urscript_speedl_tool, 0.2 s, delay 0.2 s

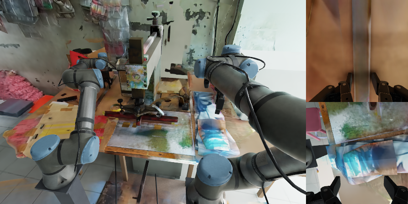R 338 499 684, 0 100 0, 32 0 95, 88. L -437 726 1348, 0 100 -1, 100 0 -10, 45. Camera 740, 0 55 83, 100 0 0

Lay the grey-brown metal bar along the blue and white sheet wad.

speedl(in_tool([0.000, 0.000, 0.000, 0.00, 0.00, 0.00]), a=5) # right
rq_move(0) # right
speedl(in_tool([0.000, 0.000, 0.011, 0.00, 0.00, 0.00]), a=5) # left
rq_move(126) # left
